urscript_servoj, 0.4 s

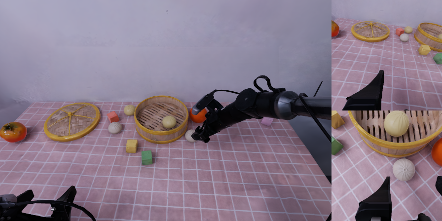R joints 19 109 -67 33 29 -57, 404 -106 71, 35 39 -85, 76 -66 1, 76. L joints -1 0 1 -3 28 -6, 169 289 122, 90 -4 -42, 1 -99 12, 100. Camera 13 26 522, 74 -1 -67, -1 -100 0
servoj([0.3287, 1.8993, -1.1717, 0.5810, 0.5068, -0.9974]) # right
rq_move(62) # right
servoj([-0.0220, -0.0034, 0.0140, -0.0439, 0.4848, -0.1134]) # left
rq_move(0) # left

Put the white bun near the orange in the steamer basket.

servoj([0.3746, 2.0709, -1.2381, 0.6742, 0.4071, -1.0800]) # right
rq_move(61) # right
